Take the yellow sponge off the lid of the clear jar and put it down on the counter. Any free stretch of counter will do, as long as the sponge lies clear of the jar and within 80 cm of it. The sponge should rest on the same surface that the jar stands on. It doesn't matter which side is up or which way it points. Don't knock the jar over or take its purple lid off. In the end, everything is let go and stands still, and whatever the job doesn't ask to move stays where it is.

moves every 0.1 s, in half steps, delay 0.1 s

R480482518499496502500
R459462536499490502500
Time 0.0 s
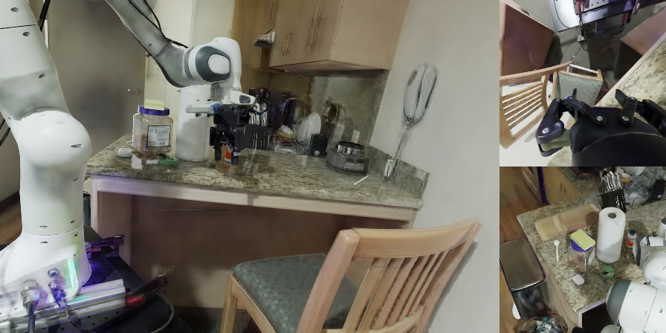C516 R493561463514598488440518578088e402456393

R430436558497482505500
R407414572497476505500
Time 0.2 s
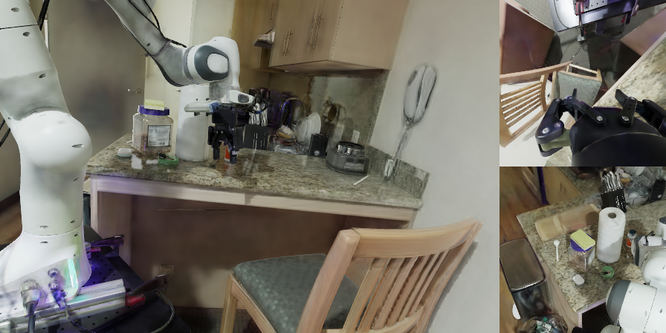C516 R491560466514598487438518576088e402456393

R393402575496470507500
R385400573497466510500
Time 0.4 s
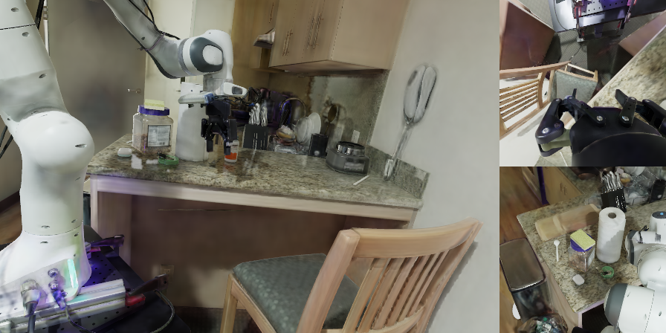C516 R484555471513598487433519572088e400457392

R395412560497466510500
R410426551497468510500
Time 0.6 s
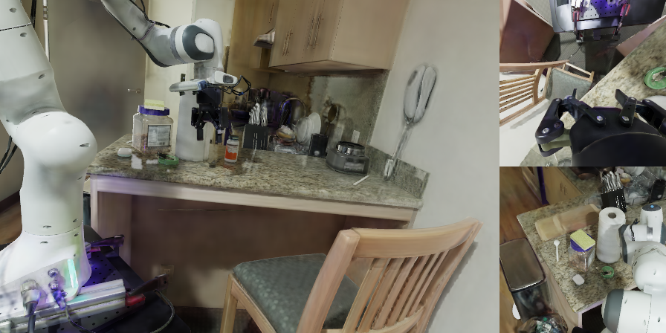C516 R476548477513598487427518566088e398457390

R420436543497470510500
R445454529497478510500
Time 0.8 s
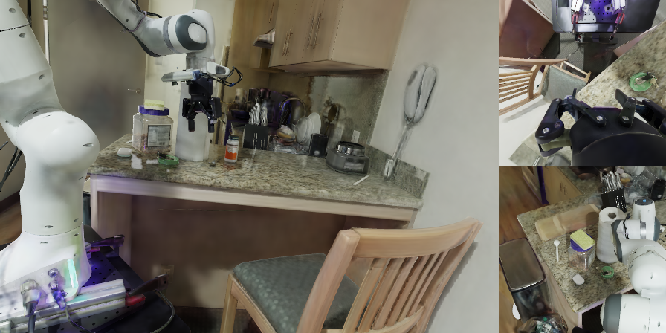C516 R469544481513598487422518560088e397457389

R444454531495478509500
R437452534495476509500
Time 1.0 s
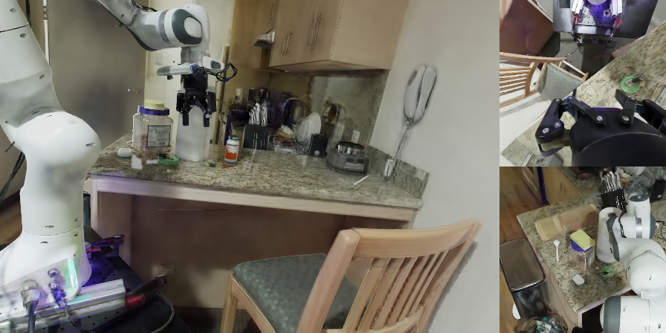C516 R464541483512598487419517556088e397457388

R427448542494472510500
R440456536497476510500
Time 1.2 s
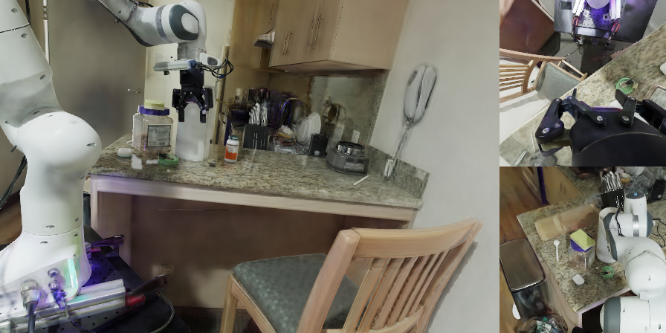C516 R460538485512598487416517551088e397457388

R439456538497476510500
R437458541494474510500
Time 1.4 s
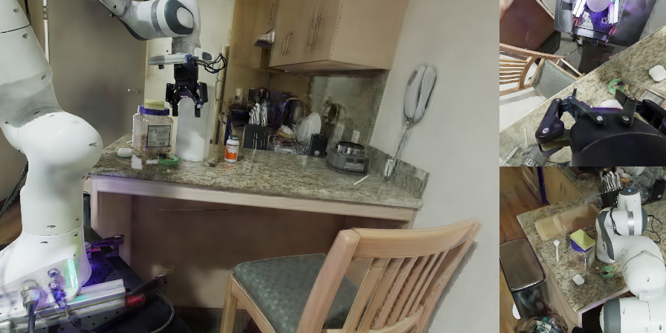C516 R455535488511598487413516546088e397457388

R429454548494470510500
R443462540495476509500
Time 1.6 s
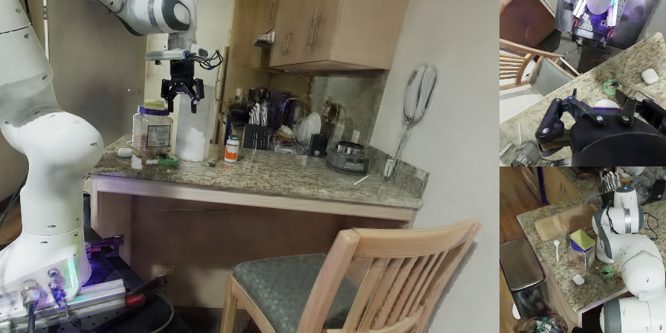C516 R451533490511598486410516540088e397457389

R441462544494476510500
R437460546494474510500
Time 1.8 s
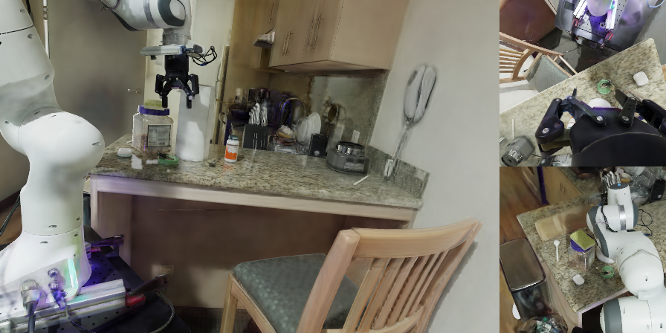C516 R446530493511598486407515534088e397457390

R428456552493470512500
R442464545494476510500
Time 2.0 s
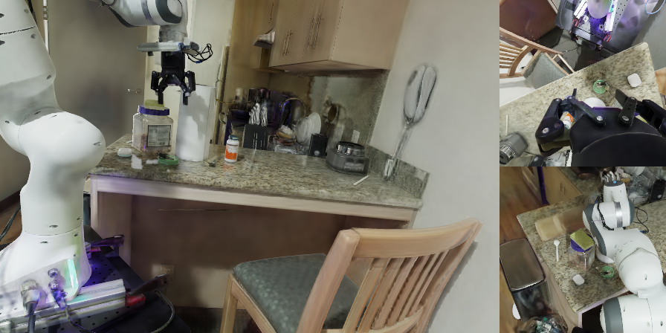C516 R442528496510598486405514529088e398457391

R443464547494476510500
R440464552494474510500
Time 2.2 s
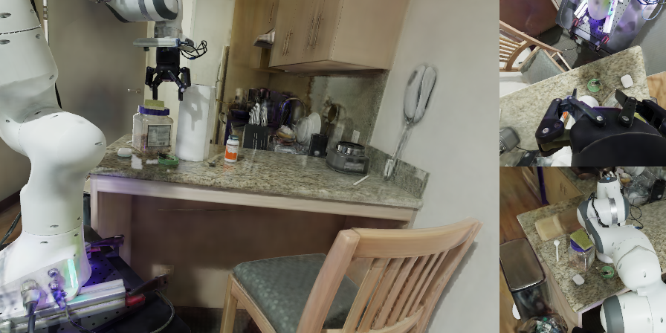C516 R437526499510598485403513522088e399457393

R431460559493470512500
R444466550494476510500
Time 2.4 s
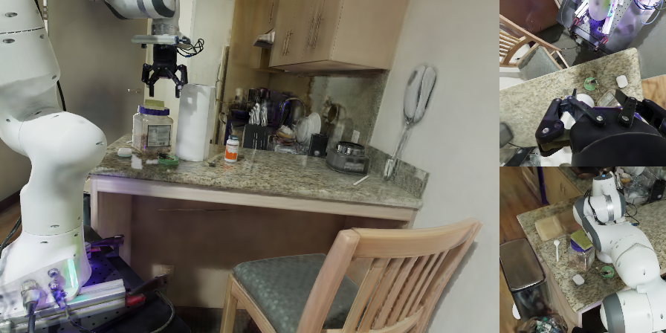C516 R433524502509598485402512516088e400457395

R443468554494476510500
R442468561494476510500
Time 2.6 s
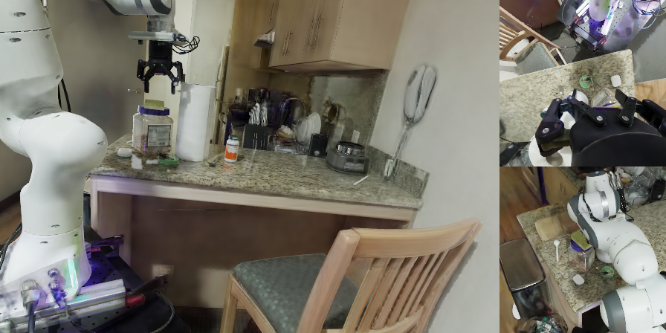C516 R428522505509598484401511510088e401456398

R434466570494474510500
R449470558494478510500
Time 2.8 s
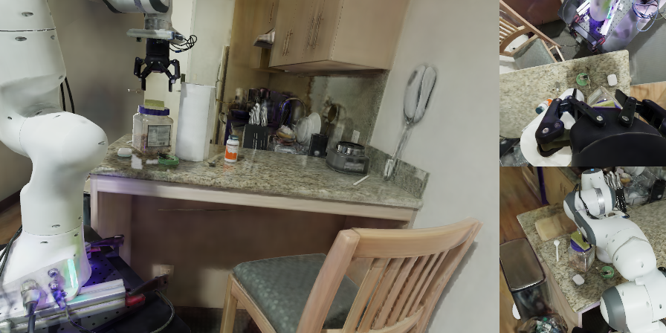C516 R424520509509598484401510505088e402456401

R452476564494478510500
R455478573494478510500
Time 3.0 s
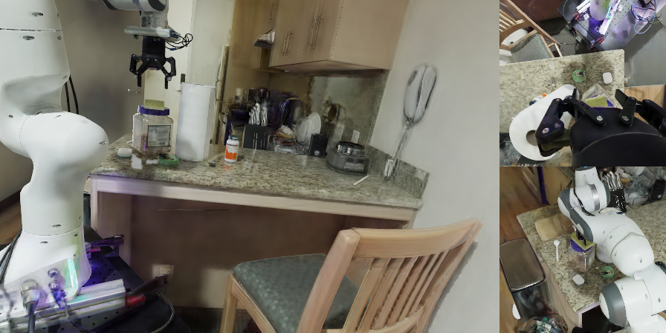C516 R420519513508598484400508499088e403457405

R452478586492476509500
R465482570493480507500
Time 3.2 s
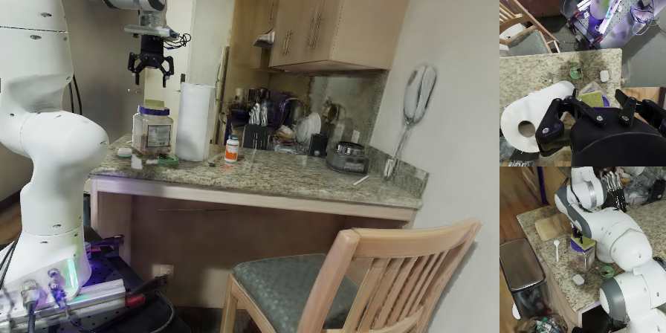C516 R416518517507598483400506494088e405457410

R477490580494480506500
R489496587495480504500
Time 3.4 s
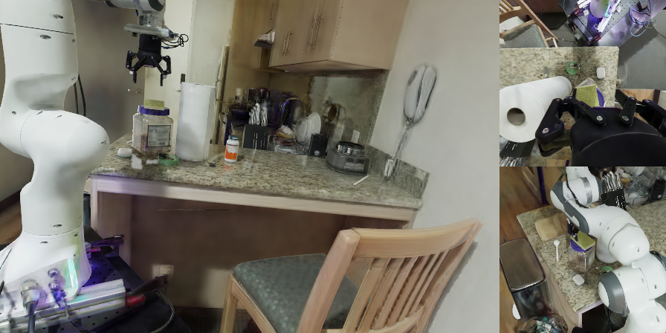C516 R413518522506598483401504490088e407458415

R493496592493480503500
R496496580493482503500
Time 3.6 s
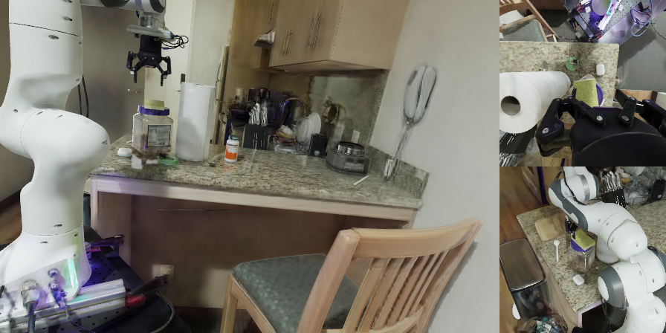C516 R412518527506598482401503486088e408460421

R501500571495484504500
R508500564496488502500
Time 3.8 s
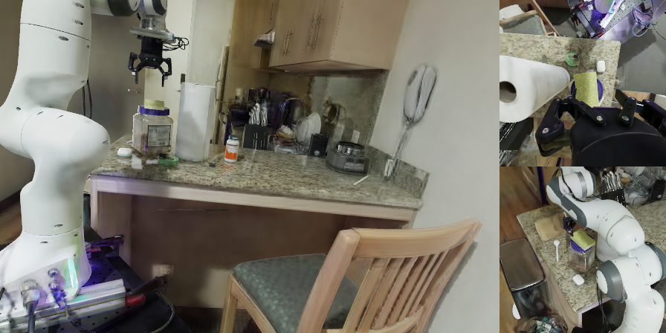C516 R411519533505598481402502482088e410462427

R512500554497490501500
R511498547497490501500
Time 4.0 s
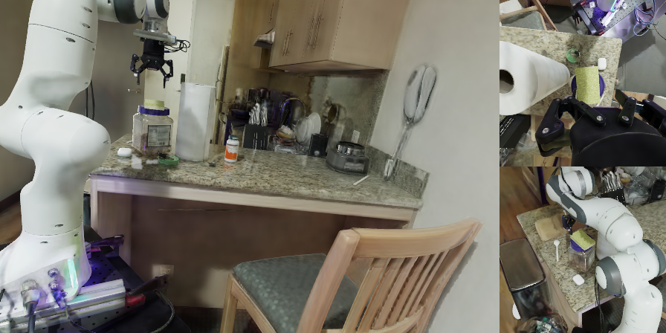C516 R412520537505598481402501480088e412464432

R509496538497490501500
R508494533497492501500
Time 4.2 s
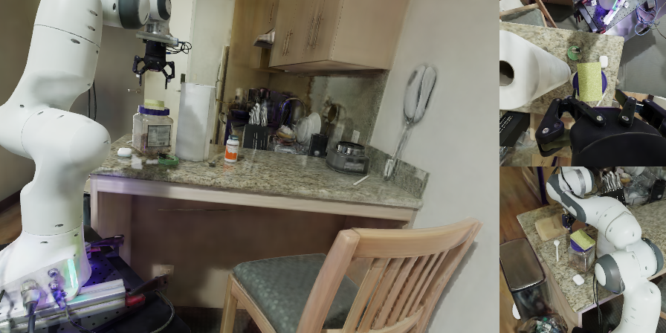C516 R412521540505598481402501478088e412466435

R506494529498492499500
R507494527498494499500
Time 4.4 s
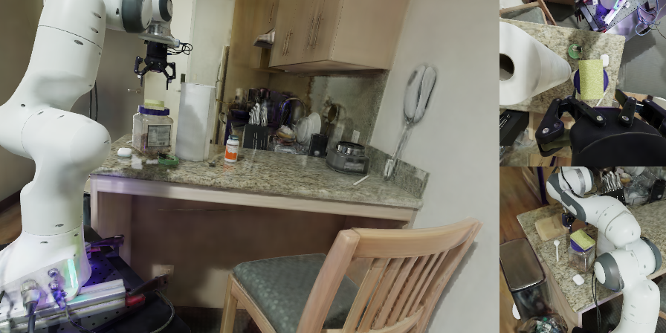C516 R413522541505598480403500477088e413467437

R505494526498494499500
R507494523500494500500
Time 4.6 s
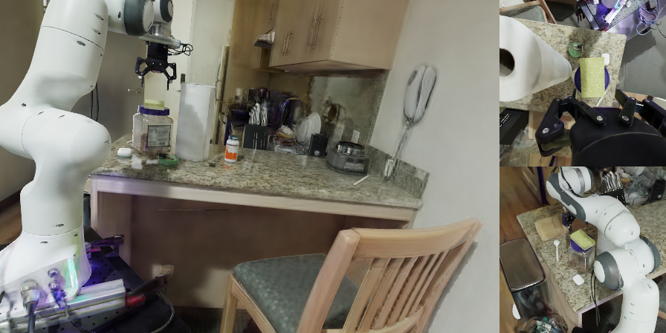C516 R413522543505598480403500476088e413468439

R506492518
R506492513
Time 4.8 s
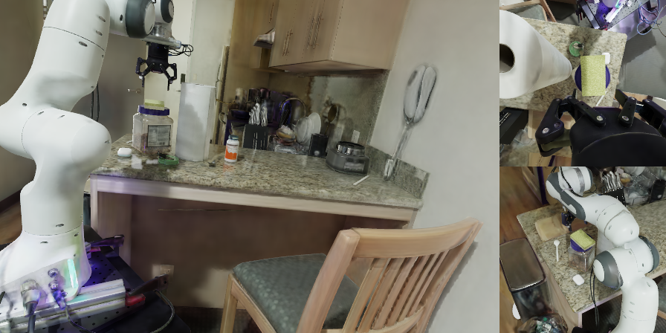C516 R413522544505598480403500476088e414469440

R504490509
R505490508
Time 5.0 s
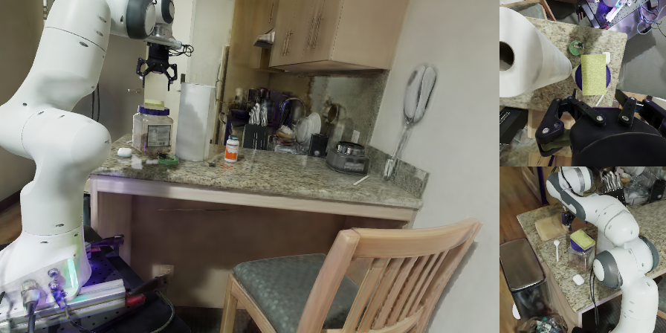C516 R413522545505598480403500476088e414469440

R503490507
R503490507
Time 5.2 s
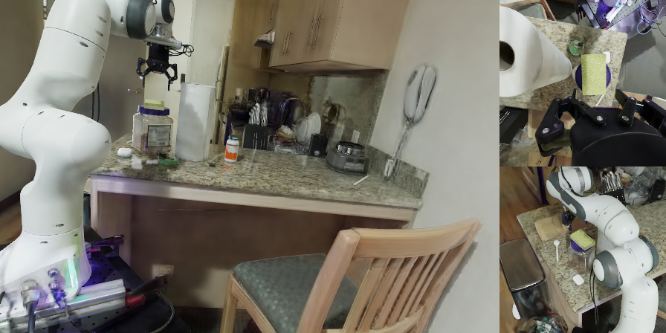C516 R413522545505598481403500475088e414469441

R504492505
R502494504
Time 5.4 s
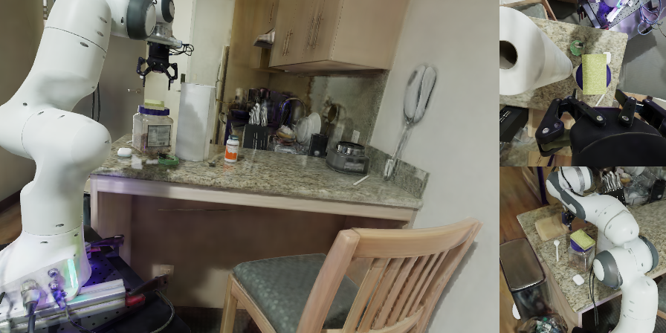C516 R414522545505598481403500475088e414470441

hold
hold
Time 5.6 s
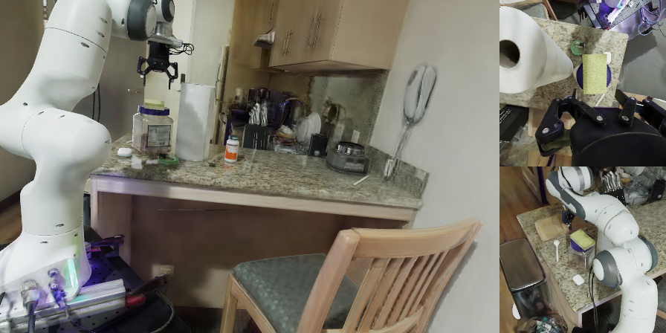C516 R414521545505598481403500474088e414470442

hold
hold
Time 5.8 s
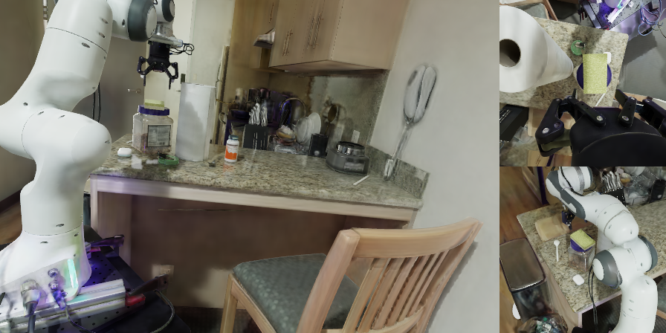C516 R414521546505598480403500474088e414470442

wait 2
R500518481498498499500
R502536466498494499500
R502554459498494499500
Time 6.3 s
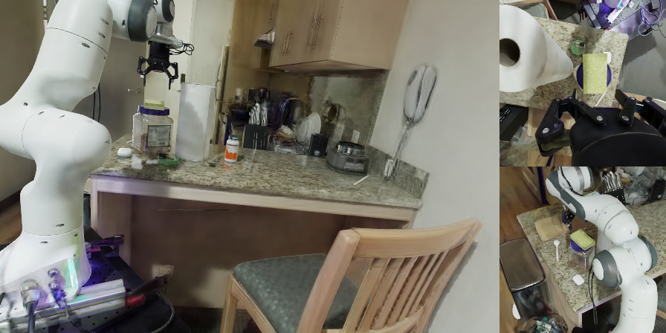C516 R414522545505598480404500473088e414470442

R504564458
R506560459
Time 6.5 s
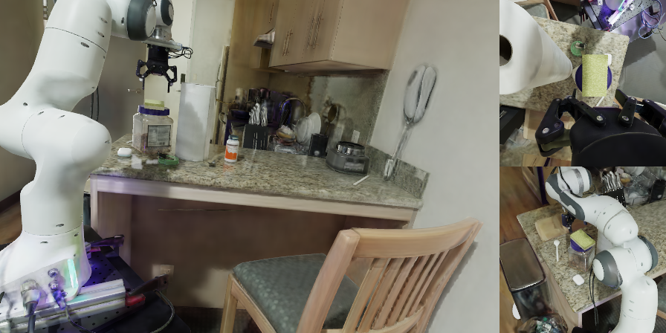C516 R413525544506597478404500471088e414469441

R508556463
R507544465
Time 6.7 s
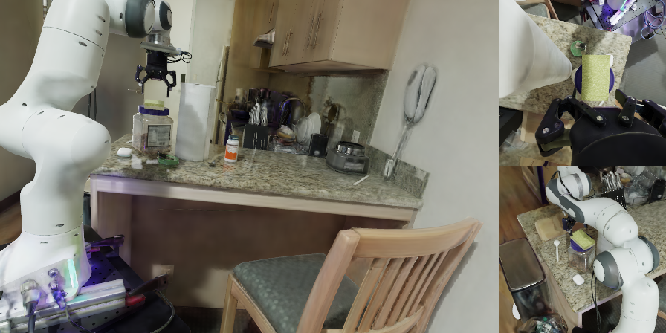C516 R414530543507597478405500470088e414468439

R504536470
R504524474504502505460
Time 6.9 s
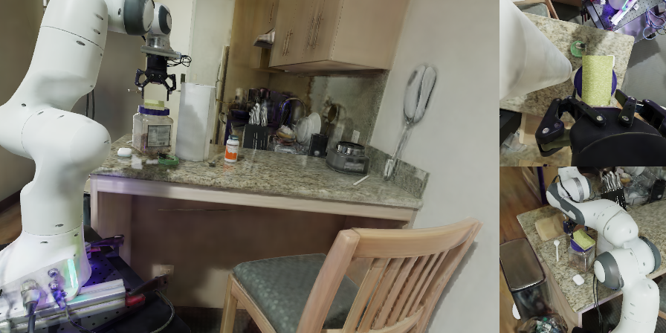C516 R414533542508597478405501470088e413468438

R502516478504502505460
R503512480504502505460
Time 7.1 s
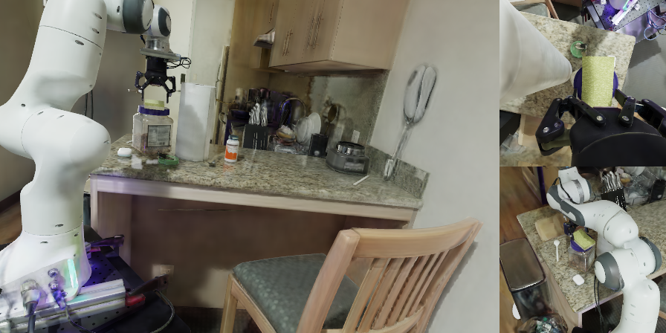C516 R414534541508597478405501470081e413467437

R501510482504502505460
R500508484504502505460
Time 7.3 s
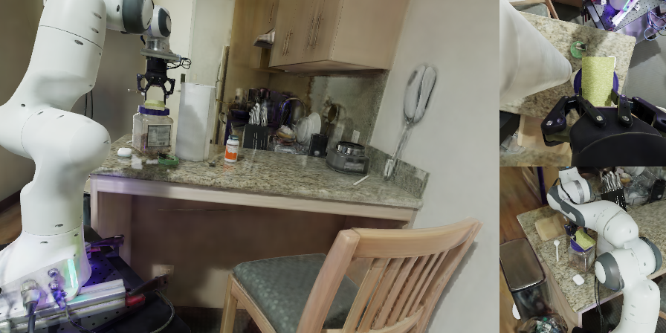C516 R415534540508597477405501469062e413467437

R499506486504502505460
R499488486504504505460
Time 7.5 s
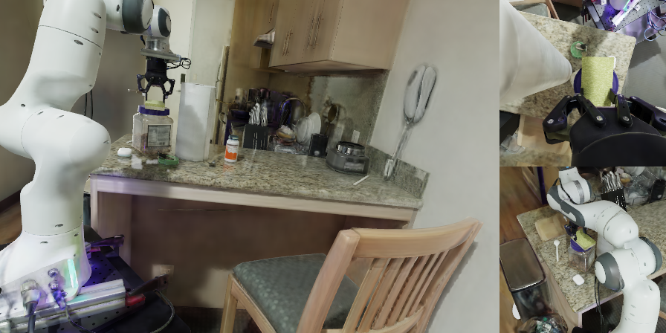C516 R415535540508597477405501469059e413467437

R499470486504504505460
R488452477504504505490
